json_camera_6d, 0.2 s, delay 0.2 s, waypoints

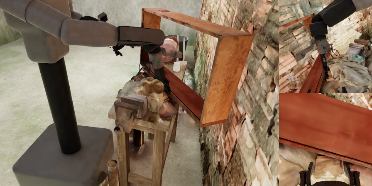R 113 -17 985, 21 77 60, 57 40 -72, 70. L -71 -228 1057, 64 57 -51, -75 61 -26, 70. Camera 516, 0 -87 -50
{"right": {"position": [0.113, -0.017, 0.985], "rotation": [0.798, -0.488, 0.353, 0.565, 0.404, -0.719], "gripper": 0.070}, "left": {"position": [-0.071, -0.228, 1.057], "rotation": [-0.158, -0.551, -0.819, -0.749, 0.607, -0.264], "gripper": 0.070}}

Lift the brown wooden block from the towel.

{"right": {"position": [0.112, 0.000, 0.996], "rotation": [0.798, -0.489, 0.352, 0.566, 0.409, -0.716], "gripper": 0.070}, "left": {"position": [-0.071, -0.228, 1.057], "rotation": [-0.152, -0.559, -0.815, -0.750, 0.602, -0.273], "gripper": 0.070}}
